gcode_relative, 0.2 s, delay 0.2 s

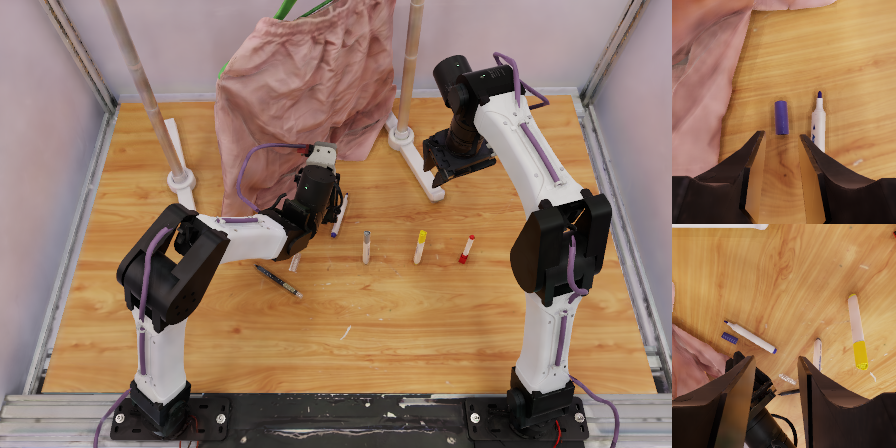R 396 -167 179, 18 -2 -98, -92 -35 -16, 34. L 430 43 53, 84 -19 -51, -21 -98 2, 27. Camera -171 -9 979, 50 3 -86, 0 -100 -3

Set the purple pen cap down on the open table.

T1 G91 G1 X0.0 Y0.0 Z0.0 A0.0 B0.0 C0.0 S33.6
T2 G91 G1 X0.0 Y0.0 Z0.0 A0.0 B0.0 C0.0 S25.8
